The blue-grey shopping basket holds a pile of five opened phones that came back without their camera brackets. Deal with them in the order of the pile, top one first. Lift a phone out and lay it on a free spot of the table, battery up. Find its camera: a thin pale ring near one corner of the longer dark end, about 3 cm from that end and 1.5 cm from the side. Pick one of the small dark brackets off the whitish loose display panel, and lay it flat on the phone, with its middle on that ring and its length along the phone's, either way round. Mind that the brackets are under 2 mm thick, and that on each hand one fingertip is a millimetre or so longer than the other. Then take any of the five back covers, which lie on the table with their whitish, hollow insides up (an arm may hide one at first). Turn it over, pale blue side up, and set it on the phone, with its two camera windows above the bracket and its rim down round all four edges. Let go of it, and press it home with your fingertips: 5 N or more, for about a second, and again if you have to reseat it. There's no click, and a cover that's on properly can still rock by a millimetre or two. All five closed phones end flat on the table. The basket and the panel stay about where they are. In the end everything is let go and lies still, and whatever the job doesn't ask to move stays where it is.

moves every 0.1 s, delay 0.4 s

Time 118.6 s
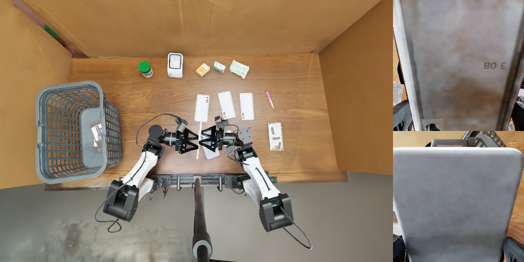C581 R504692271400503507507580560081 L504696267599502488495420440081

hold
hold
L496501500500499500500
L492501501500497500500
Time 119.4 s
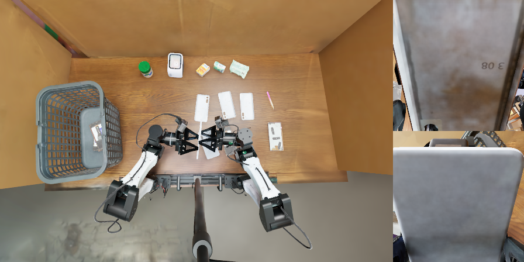C581 R504692271400503507507580560081 L503695267599502488494420440095

R521502497501502499500 L463500509500480504500
R522503494502502498500 L462497512501478506500
R520505494504503497500 L462494517502477508500
R518507495506504496500 L461488523505476510500
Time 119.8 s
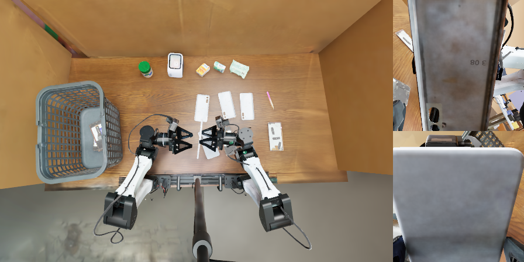C581 R506692272400504508508580559081 L495692269600503500503419442095

R512504496507502497500 L474489519509484509500
R511506498508504496500 L473491519507484511500
R512509499506505495500 L468493520501482512500
R510506500506505496500 L472493518503485511500
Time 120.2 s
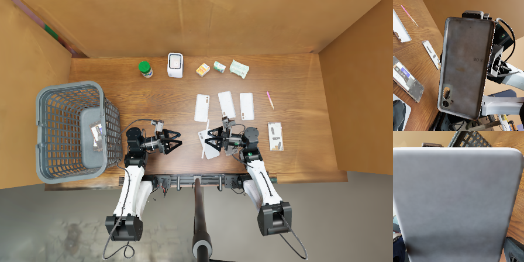C581 R512695272401508514514583554081 L482691272597510522520414453095

R511508502506506494500 L470491519504486513500
R512511502503507492500 L466493519500484514500
R511507503505506493500 L470496519501487512500
R511503505508506493500 L468496519500487514500
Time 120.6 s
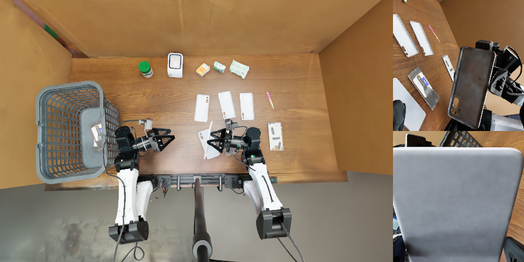C581 R515698272402512518520582553081 L473687276590519539535415460095

R512504505506506492500 L464497519495485515500
R510501505506505493500 L469498518497488513500
R511500507507504491500 L466497519497488515500
R512499508506505490500 L462498518493487516500
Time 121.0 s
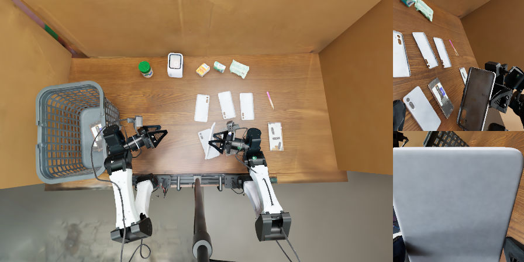C581 R518703271405520524530582548081 L464682280582528550548419467095

R510495509508504492500 L467499517495489515500
R511495510508504491500 L465499517495489517500
R513498509505504489500 L461499517492488518500
R511495509506503491500 L466501515494490516500
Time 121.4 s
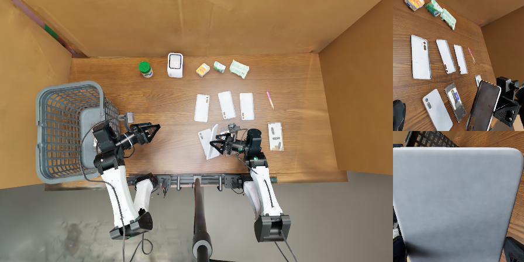C581 R521709270409530527539582542081 L455679285571540558561423480095

R511497510506502489500 L463501516493490518500
R513501509503503487500 L460500515490489519500
R511499510504502490500 L465501514493491516500
R512499511504502489500 L462502514493491518500
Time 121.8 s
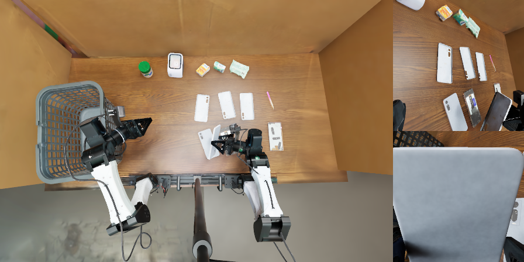C581 R524712271413540530549578538081 L446675289558553562573432491095

R513502510502502487500 L458501513491490521500
R514504510501502484500 L450498514490489524500
R514504510501502483500 L445500510490489525500
R511500510503501487500 L455504506492491520500
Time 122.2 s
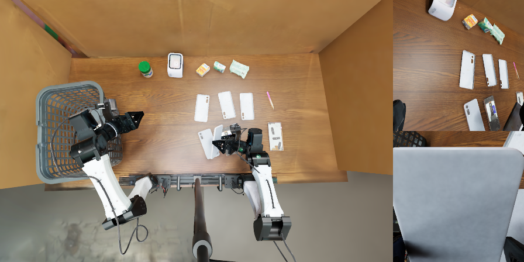C581 R527716271419551530559573535081 L437672293543565562583444501095

R510500509502500488500 L454505502492492519500
R510500508501500487500 L452505498491492518500
R508499508501499489500 L454505499492492517500
R508499508502499489500 L453506496492492516500
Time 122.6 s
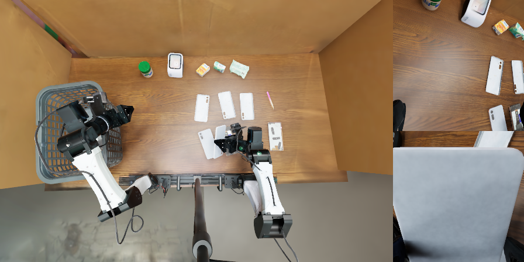C581 R531720272429564529571565529081 L426669297523576561592462513095

R508500508501499488500 L451507492491492515500
R508499507501499488500 L450506491492491514500
R508499508501499488500 L450508489492491513500
R508499508501499488500 L450508486492492512500
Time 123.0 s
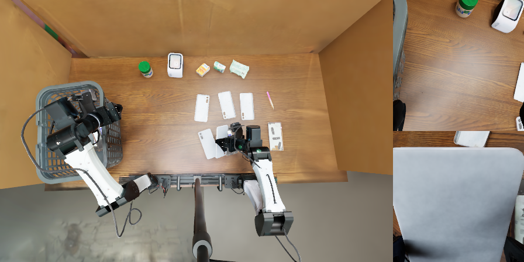C581 R534723272438574527578557526081 L414667297506581558595477521095

R508499508500499488500 L449508484491491512500
R506497508501499491500 L461509488492494509500
R506496508501499492500 L462510487492494508500
R506497507501499491500 L458510485492493507500
